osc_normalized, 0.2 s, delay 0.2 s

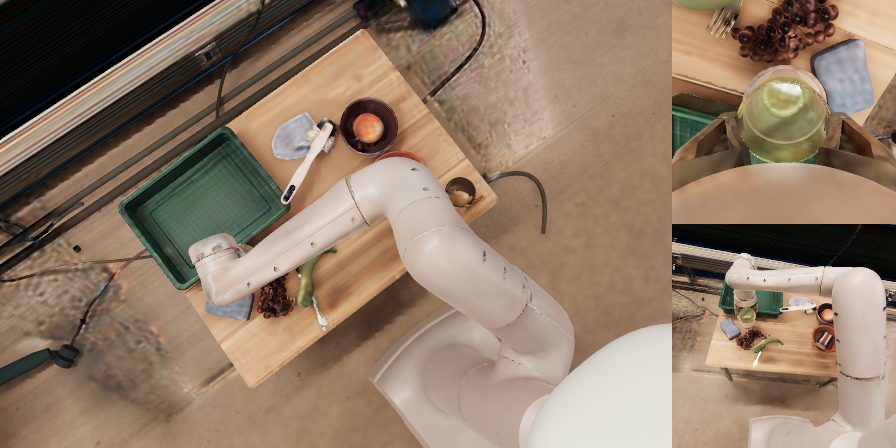R 565 252 135, 1 0 -100, -28 96 0, 95. Camera 398 120 1348, 9 -8 -99, -63 -78 1

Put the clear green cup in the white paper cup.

[0.000, -0.002, 0.002, 0.000, 0.000, 0.000, -0.37]
